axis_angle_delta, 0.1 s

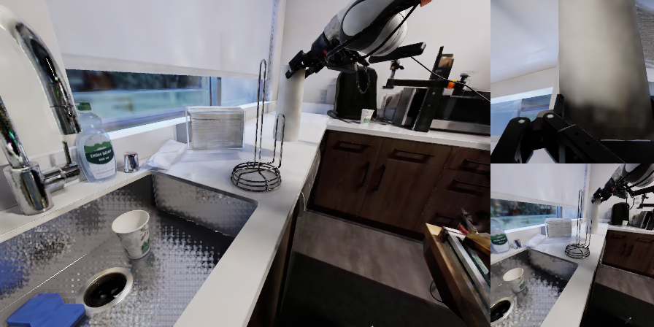R 638 -308 317, 70 -32 -64, 44 90 2, 80. Camera 421 481 299, 42 -82 -39, -88 -47 4

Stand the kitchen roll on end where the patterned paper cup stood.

position: 0.0 0.0 -3.1; rotation: -0.51 -0.81 -0.30 0.2; gripper: 6.0
